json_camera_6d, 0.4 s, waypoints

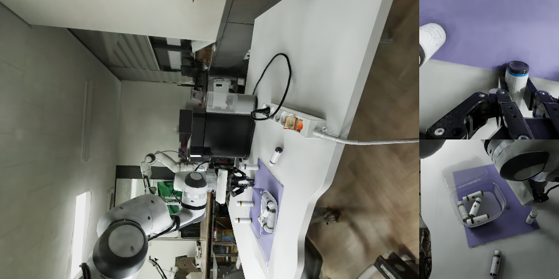R 188 195 938, 97 5 22, -8 99 11, 24. Camera 308, -99 -5 -10
{"arm": {"position": [0.188, 0.195, 0.938], "rotation": [0.210, 0.123, -0.970, -0.077, 0.991, 0.109], "gripper": 0.024}}

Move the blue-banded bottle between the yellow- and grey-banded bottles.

{"arm": {"position": [0.078, 0.174, 0.920], "rotation": [0.222, 0.244, -0.944, -0.074, 0.970, 0.233], "gripper": 0.000}}
